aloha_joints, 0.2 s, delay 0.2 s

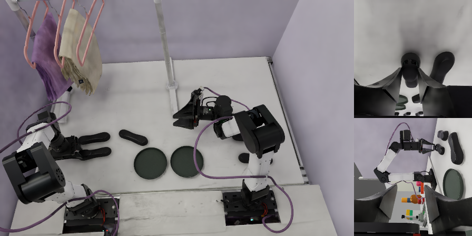R joints 17 110 39 71 -65 91, 294 -36 169, 13 99 1, 1 1 -100, 55. L joints 25 86 49 -51 -4 -73, 221 385 41, 1 7 -100, 99 13 2, 33. Camera -166 -26 967, 50 -1 -86, -5 -100 -1
[0.439, 1.501, 0.858, -0.892, -0.065, -1.271, 0.38, 0.296, 1.915, 0.688, 1.244, -1.140, 1.585, 0.64]

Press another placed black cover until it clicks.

[0.440, 1.500, 0.830, -0.864, -0.058, -1.293, 0.27, 0.296, 1.915, 0.688, 1.244, -1.140, 1.585, 0.65]
